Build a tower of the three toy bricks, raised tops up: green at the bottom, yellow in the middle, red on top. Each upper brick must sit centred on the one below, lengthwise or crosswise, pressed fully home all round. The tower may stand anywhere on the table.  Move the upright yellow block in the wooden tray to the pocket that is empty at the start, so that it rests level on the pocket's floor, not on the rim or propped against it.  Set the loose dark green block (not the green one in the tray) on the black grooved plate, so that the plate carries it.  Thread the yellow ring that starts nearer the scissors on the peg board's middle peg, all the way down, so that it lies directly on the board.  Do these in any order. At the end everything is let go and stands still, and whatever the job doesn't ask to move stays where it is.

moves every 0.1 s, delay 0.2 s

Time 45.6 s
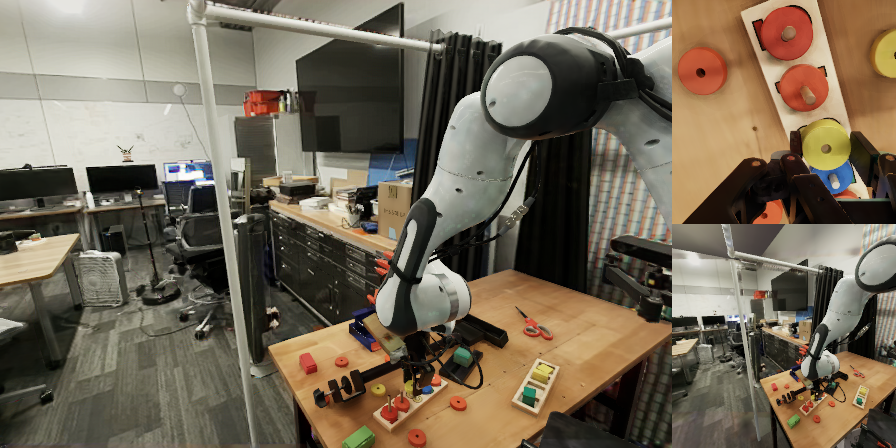C514 R541641419500600500467500594035e567485358

R501514500
R501515500
R500514500
R500513501
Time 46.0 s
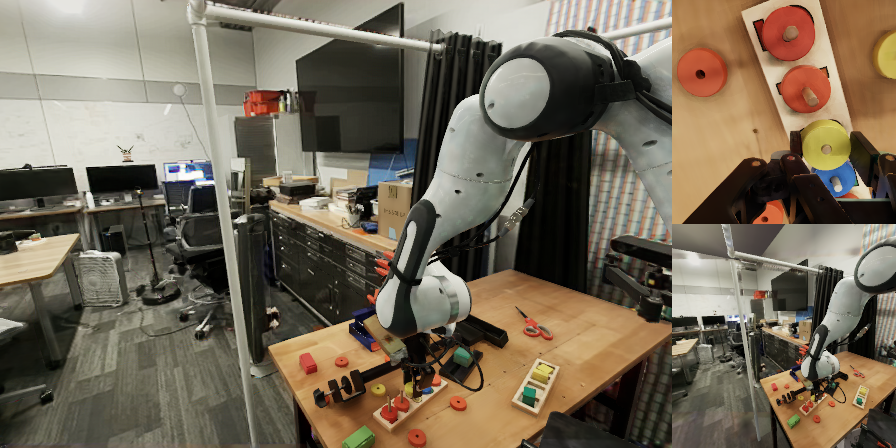C514 R541643419500600500467500594035e567485358

R499512501
R499511501
R499510502
R499509502
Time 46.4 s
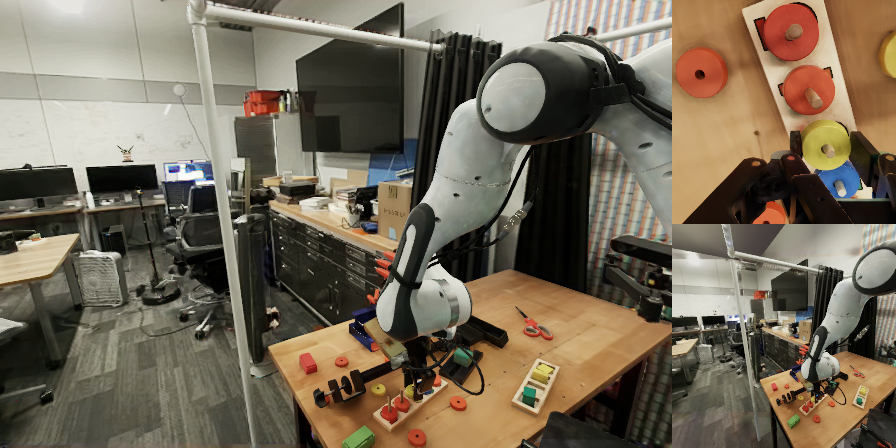C514 R542644418500600500467500594035e566486359

R499508502
R499508502
R499508502
R499506502
R499504501
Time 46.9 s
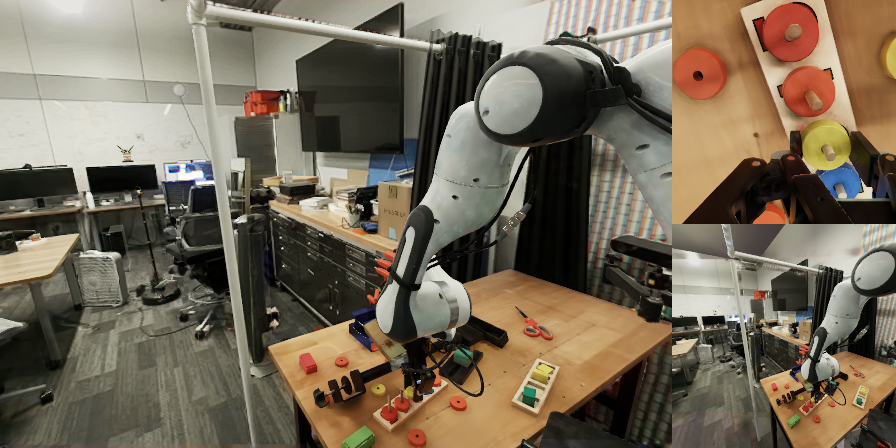C514 R541646419500600500467501594035e566487360

hold
hold
hold
hold
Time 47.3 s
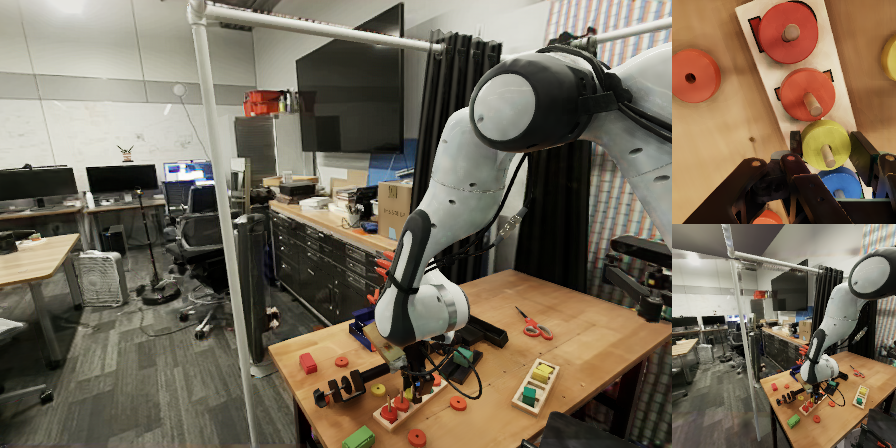C514 R541647419501600500467500594035e565488360

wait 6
R500498499500500501514
R500498499500500501514
R501498499500499500514
R501498499500499500511
R501498499
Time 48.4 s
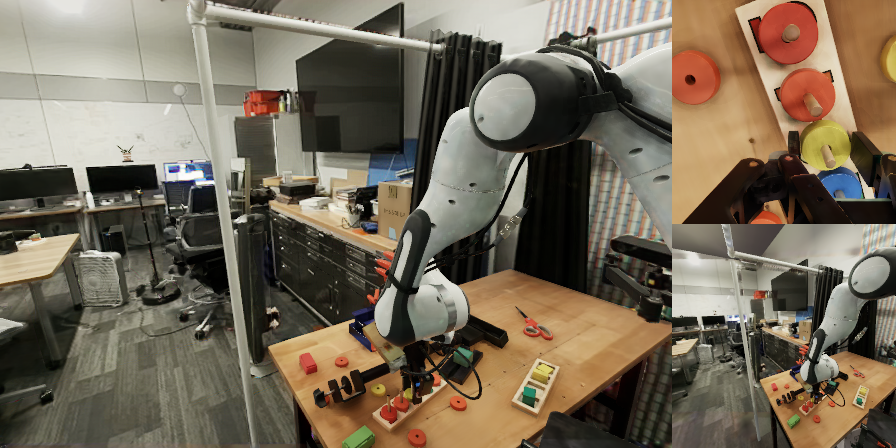C514 R541647419500600500467500594049e565488361

R501498499
R501498499
R501498499
R501498499
R501498499
R501499499
R502491499
R502484499
R502476498
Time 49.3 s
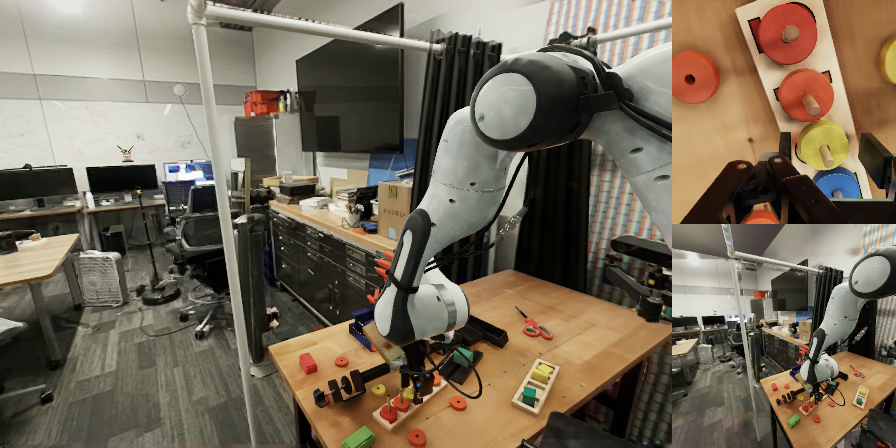C514 R541646419500600500467500594049e566487360

R503471498
R505467500500497499500
R506466503501493498500
R511470516505483498508
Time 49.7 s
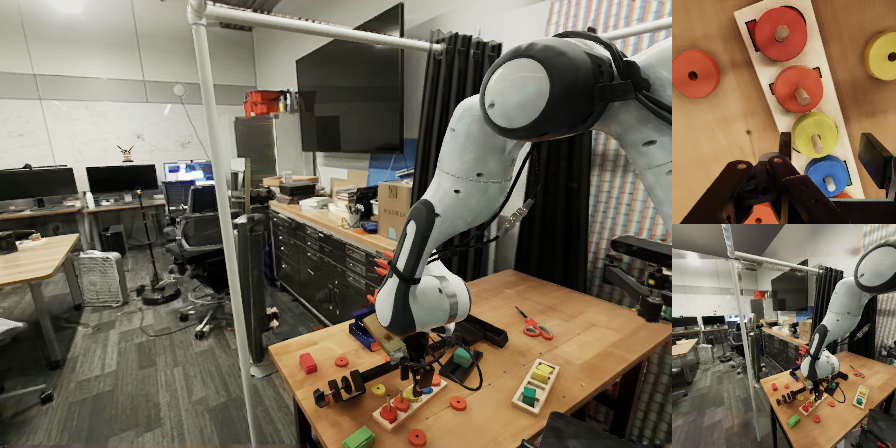C514 R540640420498600501467498594049e568484357

R516476527508474497508
R520484537511467496517
R522491545513464495510
R521496549513462493518
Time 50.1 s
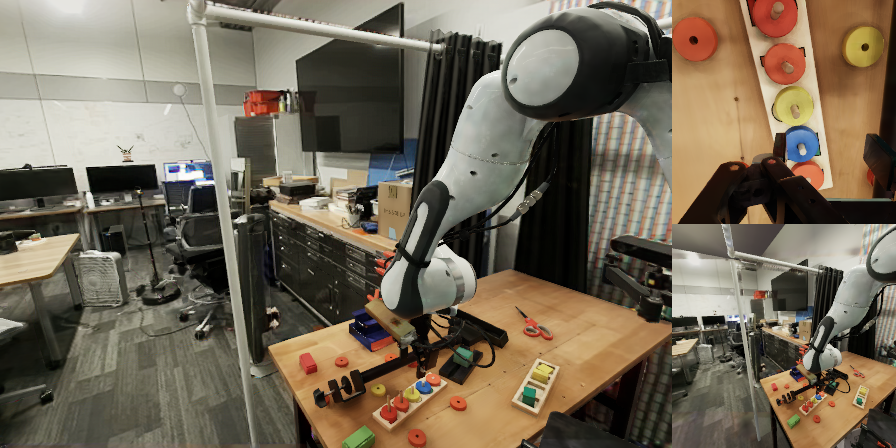C514 R543631427498600508447492585057e573480355

R520500550513462492511
R516503553513462491516
R514507556513462490509
R511511560513462488507
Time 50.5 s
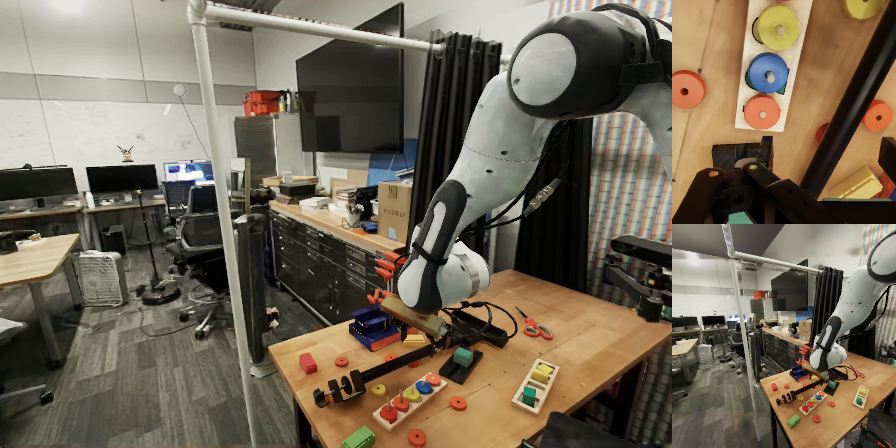C514 R550627440498598521419486557075e576480358

R510514563513463487500
R508519562512466487500
R507523561511469487500
R504531553508477489500
